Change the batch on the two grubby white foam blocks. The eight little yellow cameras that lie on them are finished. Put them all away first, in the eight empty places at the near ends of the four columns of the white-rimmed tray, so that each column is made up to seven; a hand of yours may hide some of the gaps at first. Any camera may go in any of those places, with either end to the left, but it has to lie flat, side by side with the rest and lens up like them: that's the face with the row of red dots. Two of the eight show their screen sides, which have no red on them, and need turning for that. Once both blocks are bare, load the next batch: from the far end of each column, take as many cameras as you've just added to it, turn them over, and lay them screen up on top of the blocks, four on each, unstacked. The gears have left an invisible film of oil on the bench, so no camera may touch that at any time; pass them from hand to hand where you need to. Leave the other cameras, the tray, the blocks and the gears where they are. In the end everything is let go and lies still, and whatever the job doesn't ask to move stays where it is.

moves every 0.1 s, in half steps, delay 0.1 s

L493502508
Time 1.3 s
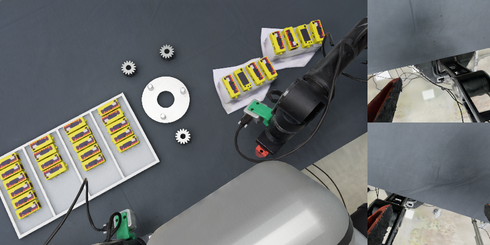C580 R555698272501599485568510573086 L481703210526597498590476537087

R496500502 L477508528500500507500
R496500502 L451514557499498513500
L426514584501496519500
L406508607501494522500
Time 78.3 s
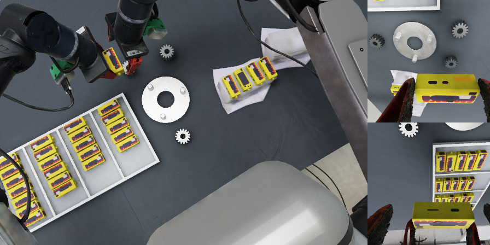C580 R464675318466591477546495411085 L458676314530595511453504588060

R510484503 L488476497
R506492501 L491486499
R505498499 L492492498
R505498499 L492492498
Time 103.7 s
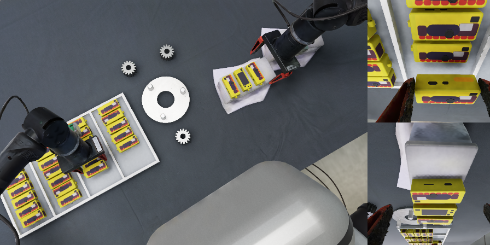C580 R551704321463591480548500412085 L442718257515595473587500550060

L501504498
hold
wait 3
R499508502 L502508497
R499516502500498500500 L502516492
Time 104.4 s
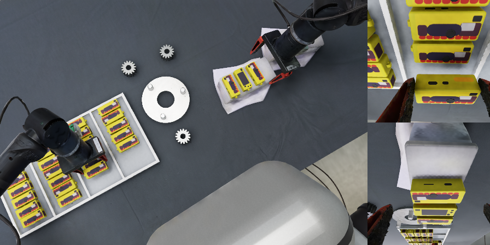C580 R551704321463591480548500412085 L442719257515595473587500549060

R499520502 L502520492
R499518502 L503518495
R501520503 L502520501
R501522503 L499522506
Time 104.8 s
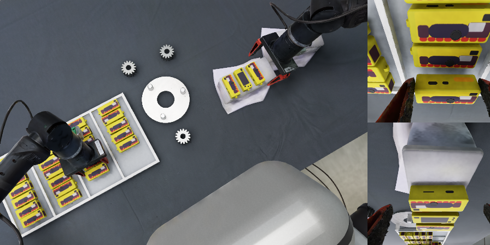C580 R551707321464591479548500412085 L442722255515595473587500549060

R501522503 L499522506
R500520500 L505520507
R502512501500498500487 L506512506
R502504501501498498487 L507504504
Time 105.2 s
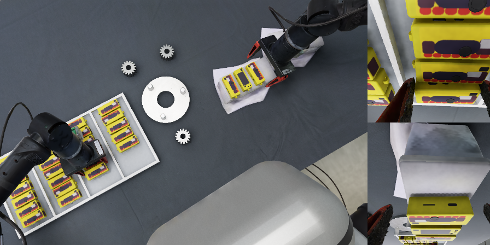C580 R550711321464591479549500413083 L440726256515595473587501550060

R501500503501500498492 L504500505
L504500505
L504500505
L504500505
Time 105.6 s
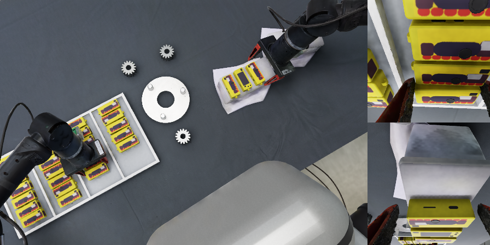C580 R550711321464591480549500413073 L441726256515595473587501550060

L504500505
hold
hold
hold
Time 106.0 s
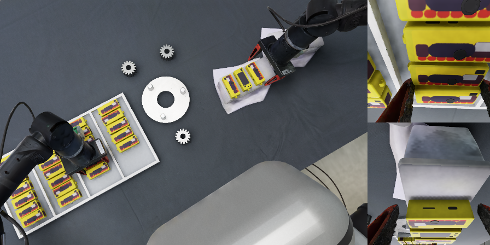C580 R551712321464591479549500413073 L441726256515595473587500549060

R500502500 L500502500
R500506500 L500506500
R500504500500500500473 L501504498500500500514
R499504502499500502473 L501504498500500500514
R500502500499500502484 L501502498500500500510
R502504501500500500487
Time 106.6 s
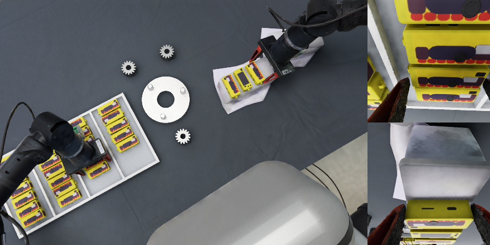C580 R550712321464591480549500413060 L441727256515595473587500549071

R502502501500500500487
R502502501500500500487
hold
R500490500 L500492500
R500478500 L500484500
R500462500 L498470499
R497448501 L498464499
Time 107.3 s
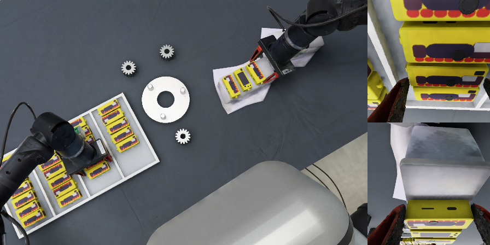C580 R551711321465591479550499413060 L442727256516595473587500549072

R484450500 L497454512499490502500
R470454499500502500490 L500450521497478501500
R446452494499500497490 L507438539498470499515
R424446491 L512426551498464499515
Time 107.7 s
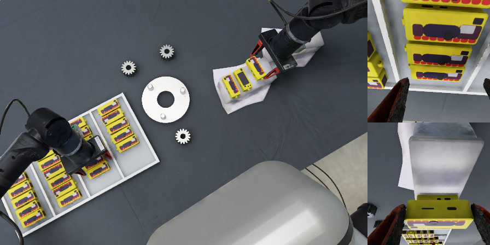C580 R548703322466592480547498412060 L443719258519594473582501558075

R412442488498494499490 L516418560497462501509
R413442487498494499490 L518418561499462502500
R414444489498496499490 L518418561500464500500
R416444493 L519418559498464499500
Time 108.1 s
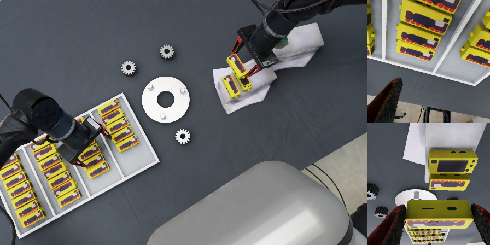C580 R536695320468592478548496412060 L446708265525593475565503576086

R416444493499498497490 L518418561498462499500
R417444491 L521418560500462500500
R415442490499496497490 L521418560500464500500
R418444490 L520418558498464499500
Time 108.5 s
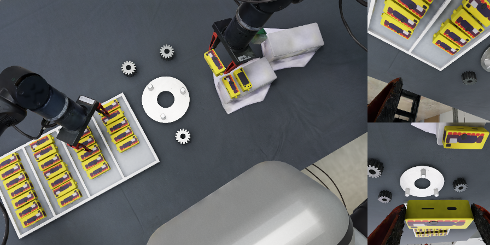C580 R519685319470592476548493413060 L451693277533592481539505592086

R417444491500498496490 L520418558498462499500
R418444490 L522416559500462500500
R416442489499496497490 L522416559500464500500
R419442488 L523416557498464499500
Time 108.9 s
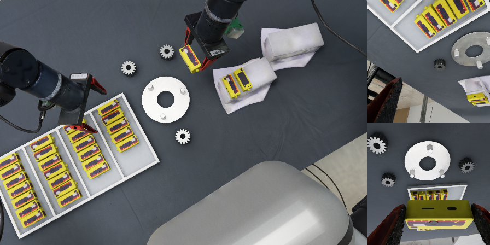C580 R504675317472593475548491413060 L455679287538592489512507599086

R418444490499498497490 L523418557498464499500
R419442488 L524418555498464499500
R419442488500498496490 L524416555500464500500
R419442488 L524416555499462502500
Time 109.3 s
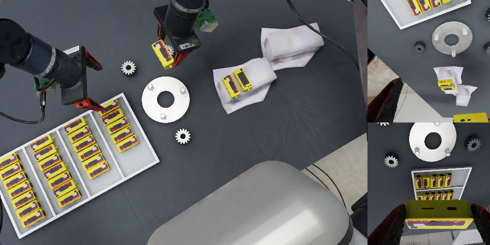C580 R489666316474593474548489413060 L458666297541591497485511598086

R417444487500498496490 L524416555497462501500
R418444485 L526416554498464499500
R436454486 L524432542500470500500
R454464487499496497490 L520448530500474500500
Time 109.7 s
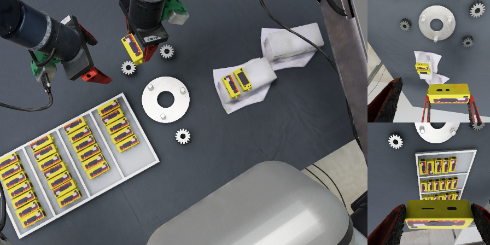C580 R475657315477593473548487413060 L462652307541591505459513590086

R479480492 L510470515500486500500
R492488498 L503484506
R500492496 L502490501
R503492499 L502492501
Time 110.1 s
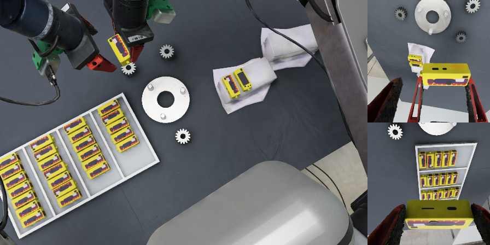C580 R470655314478594472549486414060 L463648310540591509451514586086

R503492499 L502492501
R503492499 L502494501
R501492498 L500496500
R500494500
hold
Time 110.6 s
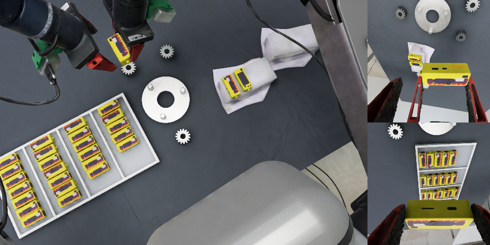C580 R470654314478594472549486414060 L463647310540591509451513586086

hold
hold
L507516504
L523548509501496503500
L530562508
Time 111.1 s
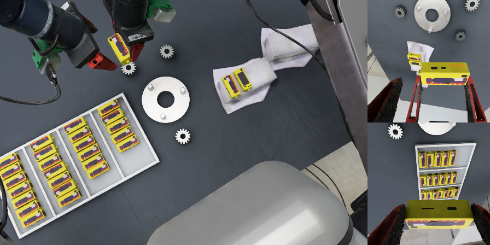C580 R471654314478594472549486414060 L464648311540591511449512585086

L524550498
L511526497
L501512498
L500508500
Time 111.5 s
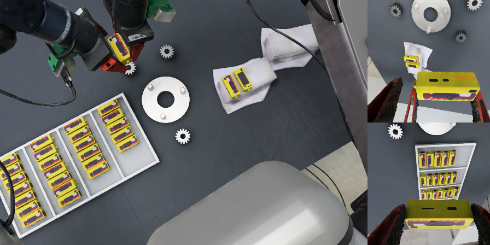C580 R471654314478594472549486414060 L467654312539591510449513585086

L500506500
L500506500
L501506498
L501506498
L501504498
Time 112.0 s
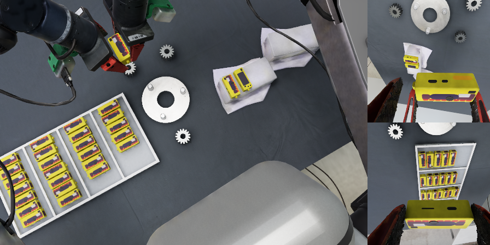C580 R471654314478594472549486414060 L467654312539591510449512585086

hold
hold
hold
L500500500500500500461
L500500500500500500461
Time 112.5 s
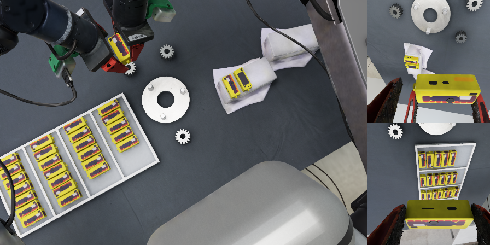C580 R471654314478594472549486414060 L467655312539591510449512585080

L500500500500500500473
L500500500500500500487
L500500500500500500487
L500500500500500500488
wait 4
R500500500500502500527
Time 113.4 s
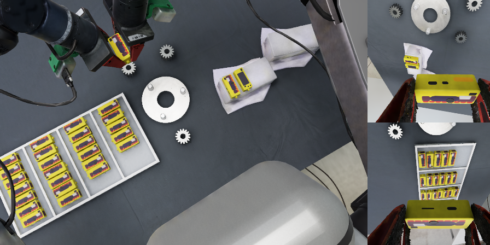C580 R471654314478594472549486414060 L467655312539591510449512585060

R500500500500502500527
R500500500500500500520
R501500498
R502490501 L496488500
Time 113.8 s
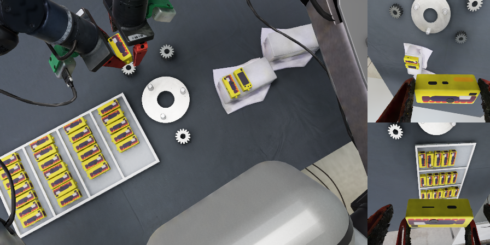C580 R471654314478594472549486414085 L467655312539591510449512585060

R504482505 L492480498
R507470508 L488468497
R510466510 L483458497
R508468509 L481458501
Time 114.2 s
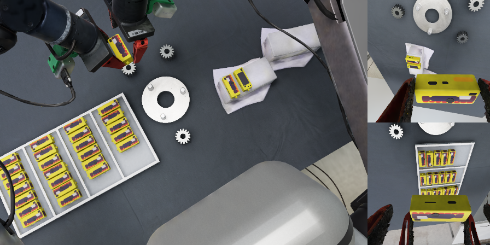C580 R471650315478594472549486414085 L467653311539591509450513585060

R508474509 L482462499
R505486507 L488476500
R504496505 L490484501
L493490500
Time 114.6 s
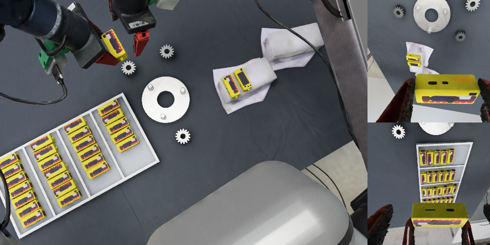C580 R472646316478594473549486414085 L465649311539592510450513585060

L494490499
L494490499
L494492499
L496494500
